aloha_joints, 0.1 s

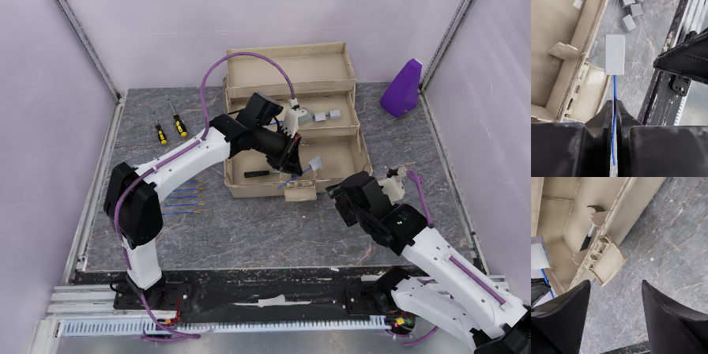R joints 38 48 42 -40 24 86, 224 -172 174, 74 7 -67, -55 -52 -66, 52. L joints -41 107 94 -35 35 -5, 285 -76 205, 3 -80 -60, -78 -40 49, 1. Camera -166 -18 943, 50 3 -86, 2 -100 -2
[-0.717, 1.863, 1.637, -0.602, 0.616, -0.088, 0.02, 0.656, 0.839, 0.726, -0.707, 0.411, 1.496, 0.58]

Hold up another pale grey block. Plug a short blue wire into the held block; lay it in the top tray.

[-0.678, 1.888, 1.736, -0.680, 0.495, 0.160, 0.00, 0.526, 0.842, 0.629, -0.701, 0.394, 1.200, 0.50]
